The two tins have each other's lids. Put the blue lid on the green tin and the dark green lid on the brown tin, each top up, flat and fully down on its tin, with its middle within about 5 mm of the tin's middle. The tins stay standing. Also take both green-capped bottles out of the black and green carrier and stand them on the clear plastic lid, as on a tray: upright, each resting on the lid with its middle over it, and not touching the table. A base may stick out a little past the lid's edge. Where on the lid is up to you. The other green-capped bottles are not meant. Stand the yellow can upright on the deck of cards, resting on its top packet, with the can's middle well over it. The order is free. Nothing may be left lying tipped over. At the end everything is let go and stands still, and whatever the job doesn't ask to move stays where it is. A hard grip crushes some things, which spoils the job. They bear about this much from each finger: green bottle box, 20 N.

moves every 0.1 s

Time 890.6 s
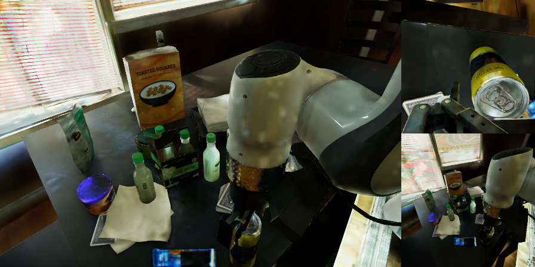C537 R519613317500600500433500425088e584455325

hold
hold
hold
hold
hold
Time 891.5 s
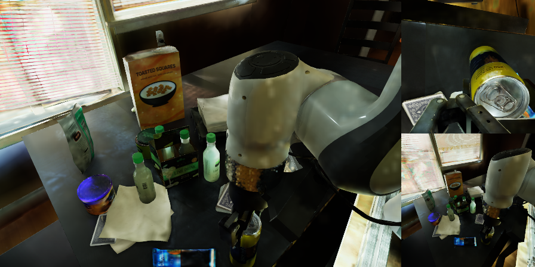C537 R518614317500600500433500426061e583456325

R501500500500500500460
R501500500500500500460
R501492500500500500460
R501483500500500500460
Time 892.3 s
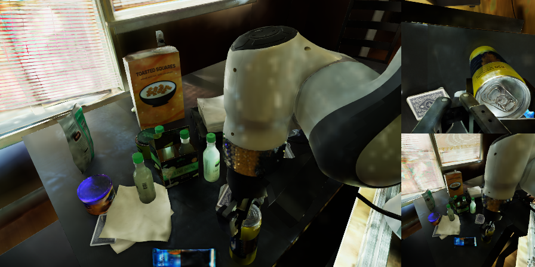C537 R518605318501600498432499427058e592453320

R501468558502498501490
R503479575
R503490585
R502496586
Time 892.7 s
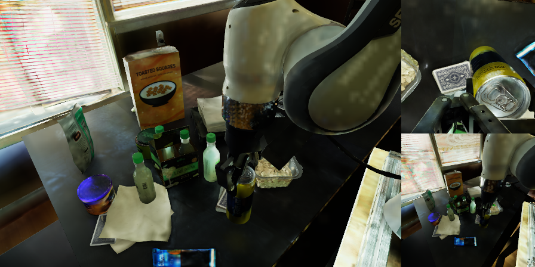C537 R518600340499600500432500427058e597452320

R500503572
R496509557
R494517532499497499490
R492522515499497500490
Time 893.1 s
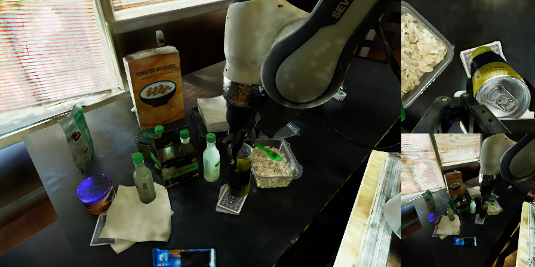C537 R520603356500600500431500427058e594453327

R492522505499497500490
R492519502
R493513503
R492509504
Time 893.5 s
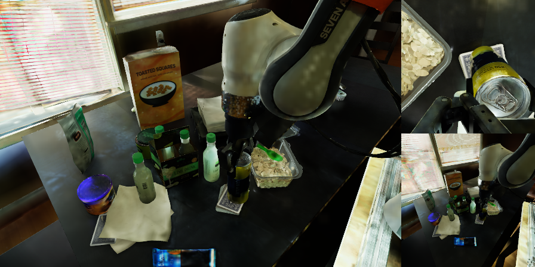C537 R520609356501600499433500426058e588455332

R493505504
R493503504
R494501504
R494499504
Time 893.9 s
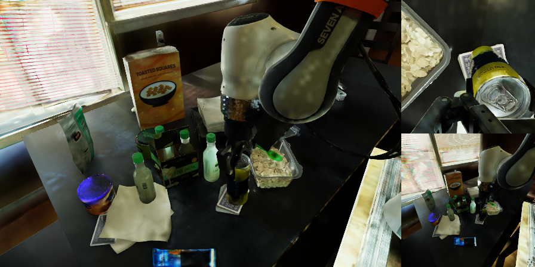C537 R520610356501600499433500425058e587455334

R494499504
R494499504
R495499504
R497499502
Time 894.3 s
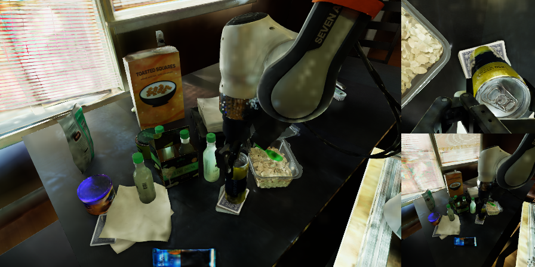C537 R519610357500600499433500426058e586456334

hold
hold
hold
hold
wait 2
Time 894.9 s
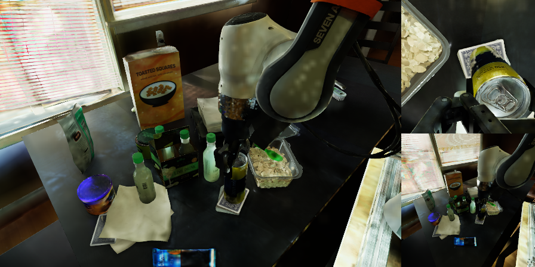C537 R518610357500600499433500426058e586456334

hold
hold
R501500500501500500530
R501500500501500500530
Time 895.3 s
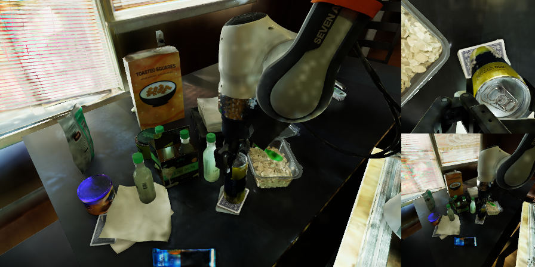C537 R518610357500600500433500426062e586456334

R501500500500500500530
R502500499500500500522
R502491500500500500513
R502482500
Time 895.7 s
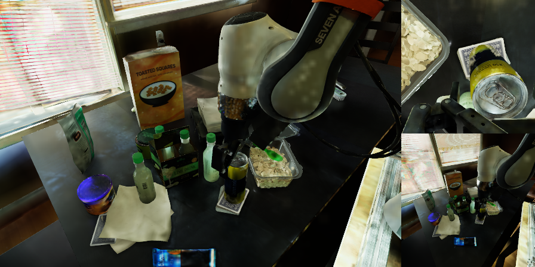C537 R517609358500600500433500426088e587455333

R501468499
R501457497
R485455495499496499500
R470457493499493499500
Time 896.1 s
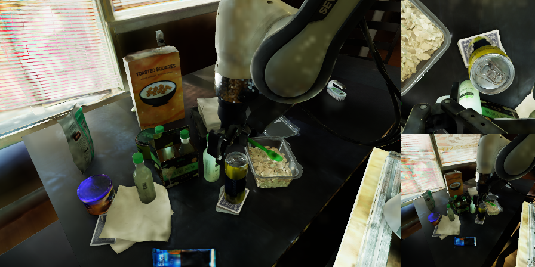C537 R514599359499600502433501426088e593453328

R449465492498490499500
R434473491497488498500
R423482491497487497500
R416491493497486497500
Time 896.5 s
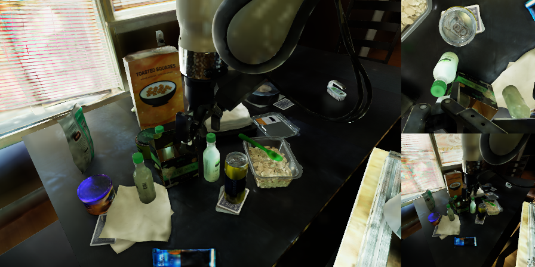C537 R496586357497600503441501419088e591454328

R412501494496486496500
R410508495496486496500
R408516496496486496500
R407520496496486496500
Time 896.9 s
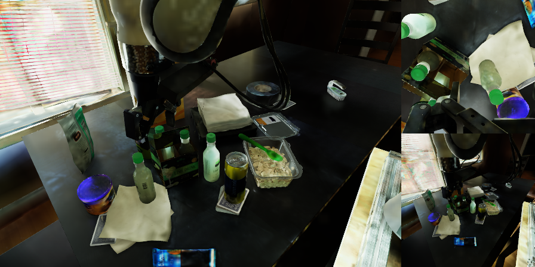C537 R471584356497600503452501413088e576461336

R408529496496486496500
R408535496497486496500
R414548498497486496500
R419559499497487496500
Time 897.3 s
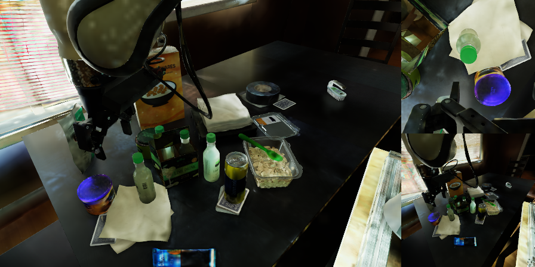C537 R446590355497600502463501407088e557475342

R436569500497490496500
R450575502498492497500
R468567503498494497500
R480556503498495497500
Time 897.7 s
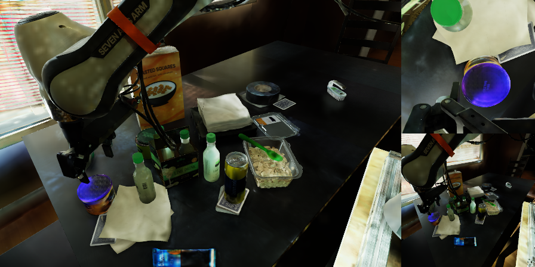C537 R433608355499600501468501405088e544492345

R488536503498496498500
R492520502499497499500
R495511502
R497508501
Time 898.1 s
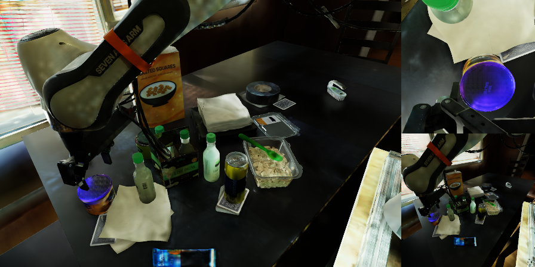C537 R431612356499600501469500405088e541498345

R499509501499497499500
R501510501499498498500
R501510501
R501508500
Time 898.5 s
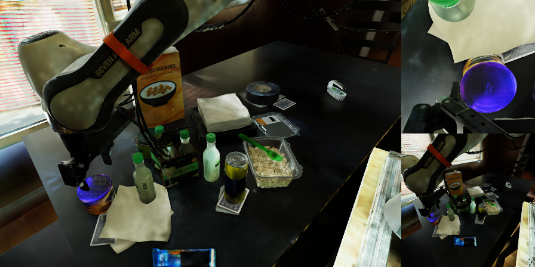C537 R431614356500600500470500405088e540499345

R500505499
hold
R500498499
R500497499
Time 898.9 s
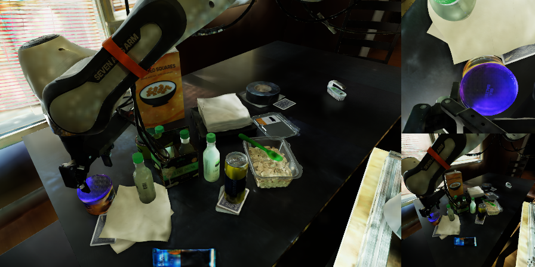C537 R431615356500600500471500404088e540500345

R501498499
R501499499
R502499499
R502499499
R502499499
R502499499
R502499499
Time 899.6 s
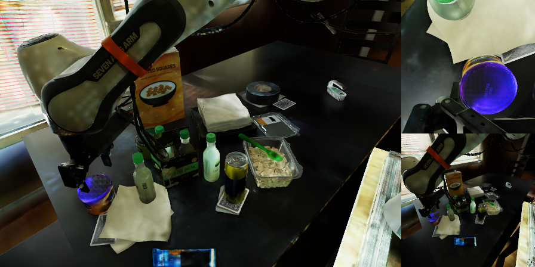C537 R430615356500600500470500404088e540501345

R504510499
R506519499
R505520499
R503523499
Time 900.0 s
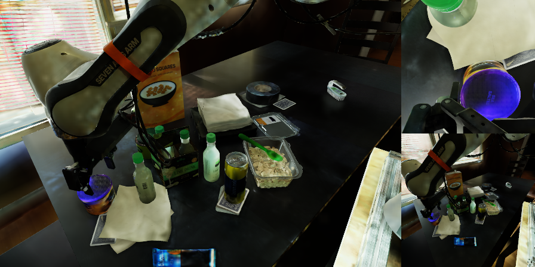C537 R432618356502600500470500405088e539501345

R500523499
R498521499
R497518499
R496515499
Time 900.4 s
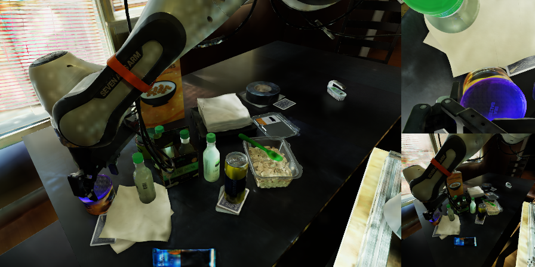C537 R433623356503600499470500405088e538504346

R494513500
R493512501
R491511501
R489510502501499503500
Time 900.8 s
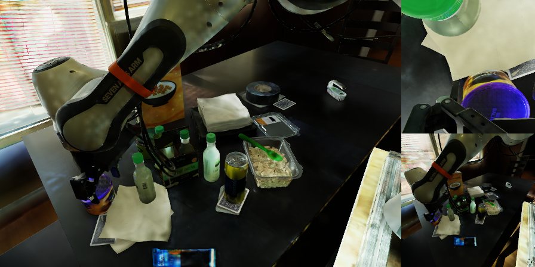C537 R434625355503600499470500405088e538505346

R487509502501499503500
R487507502501499503500
R488506502
R489505502
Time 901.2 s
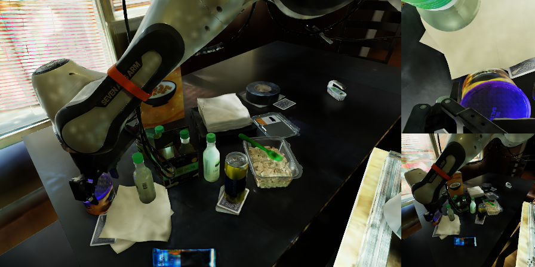C537 R432626356502600499471500404088e537506346

R491505502
R491505502
R493504502
R495504502
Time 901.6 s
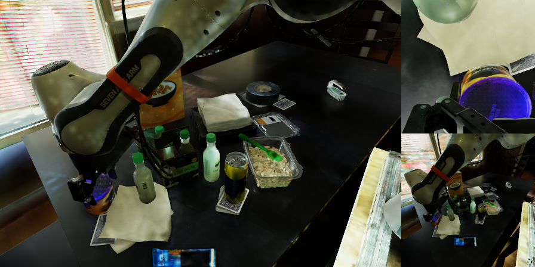C537 R431627356501600499471500404088e537508345

R497502501
hold
hold
hold
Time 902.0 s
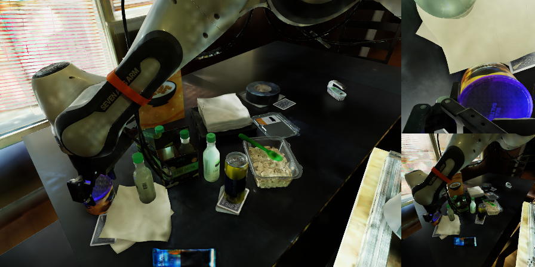C537 R430628356500600500471500404088e537508345

hold
hold
hold
R501499500500501500460
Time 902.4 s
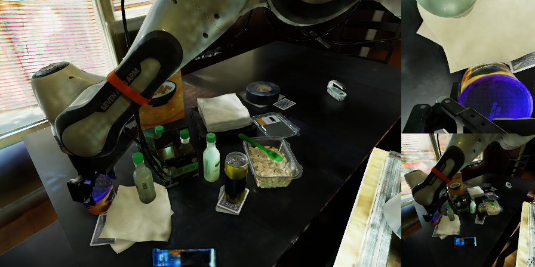C537 R430628356500600500472500404086e537508345

R501500500500501500460
R501500500500501500460
R502500500500501500460
R502497500500501500460
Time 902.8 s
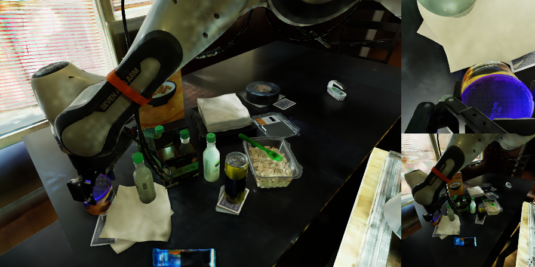C537 R430627356500600500472500404082e537508345

R502493500500501500460
R502486500
R502479500
R501473507499507500490
R502469514499512499490
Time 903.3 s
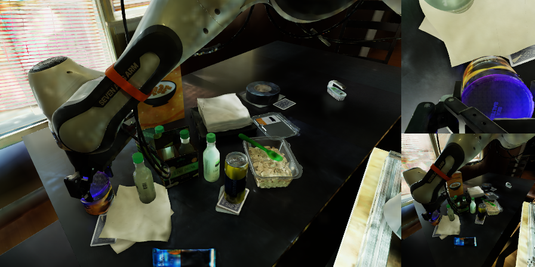C537 R428624357498600501469500405082e537507345

R503470527499522498490
R503473537498529498490
R501481544497534498490
R500487546497537498490
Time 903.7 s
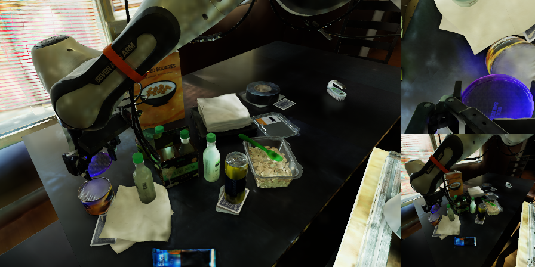C537 R428617369499600503444501417082e538506347

R498499545497538499490
R495511543497538499490
R494532536496528499490
R493549531496518499490
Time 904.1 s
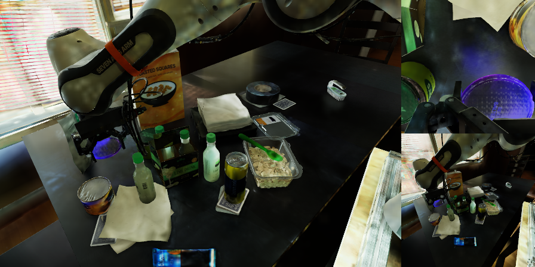C537 R429619384500600503420502440082e537512350

R493556520496510500490
R493556511496506500490
R493545503497504500490
R492534500497503501490
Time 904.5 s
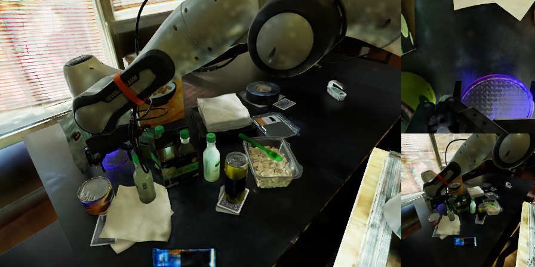C537 R429636388501600502417502444082e535527351

R492523498497502501490
R493516497497502501490
R494511497497501500490
R496508497497501500490
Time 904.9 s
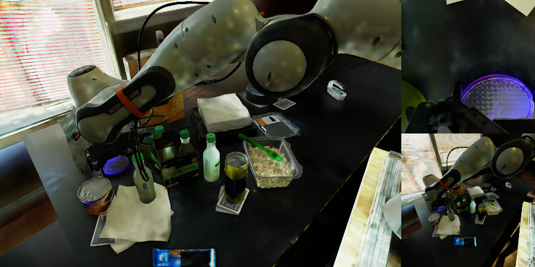C537 R427641389500600502417501445082e535534351

R498506496497501500490e500516498
R499505496497501500490
R500503496497501500490
R499502497
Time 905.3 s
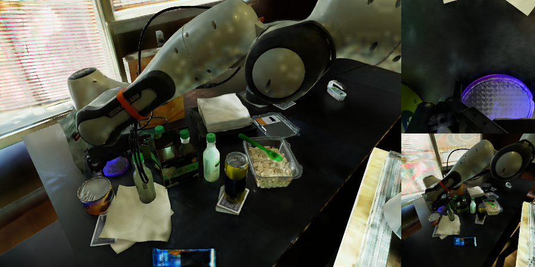C537 R427642388500600502417501445082e535536351

R499501497
R499501497
R500501497
R500502497
R501501498
R501501499
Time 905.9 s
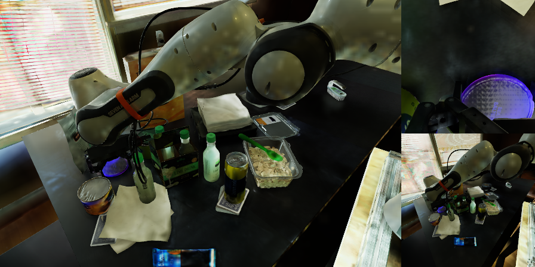C537 R427642388499600500416500446082e535537351

hold
hold
hold
hold
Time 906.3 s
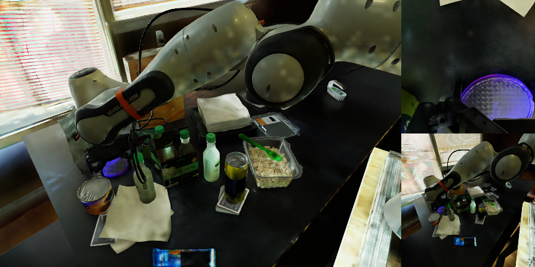C537 R427642388500600500416500446082e535538351

hold
hold
R500500500500500499514
R500500500500500499506
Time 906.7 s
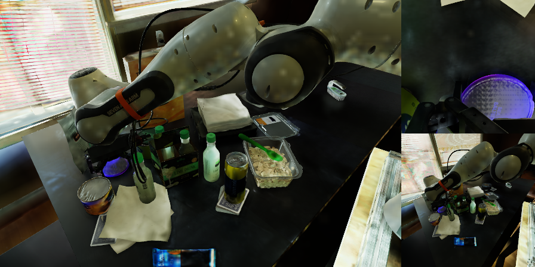C537 R427642388500600500416500445085e535538351

R500500500500500500506e500501499
hold
R501495499
R501489498
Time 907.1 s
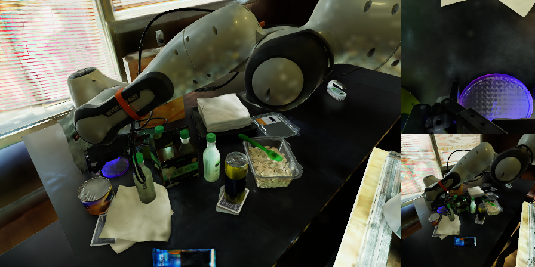C537 R427642388501600500416500445088e535538350

R503474496
R505459494
R514440499
R522427504500499499500
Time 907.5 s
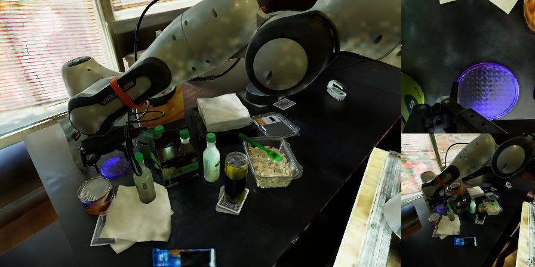C537 R425633388499600501417499445088e535530351

R539426516499497498500
R555430525499496498500
R571447534498494498500
R580461536498493498500
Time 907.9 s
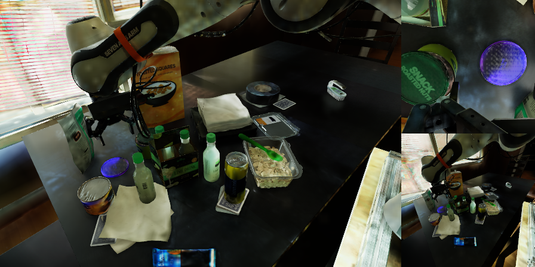C537 R434614399499600501419500442088e540509355

R579481531498494499500
R574494523498496499500
R556507509
R540513498
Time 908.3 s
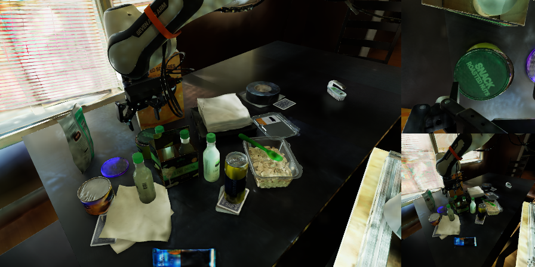C537 R452613411501600500420501439088e548497360

R524509489
R515503486
R510496487
R508493489
